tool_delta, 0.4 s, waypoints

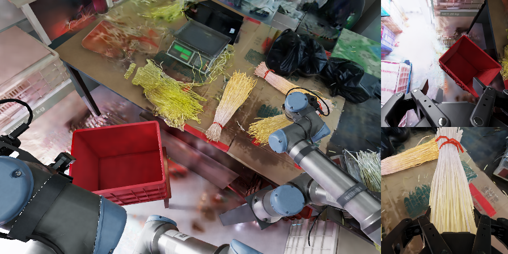R 599 858 519, 49 83 25, 46 0 -89, 73. L -289 531 114, -31 92 24, 56 -2 83, 88. Camera 1060, 8 88 46, 100 -9 0

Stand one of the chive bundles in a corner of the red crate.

R477482393506474488461 L499479438512496473500
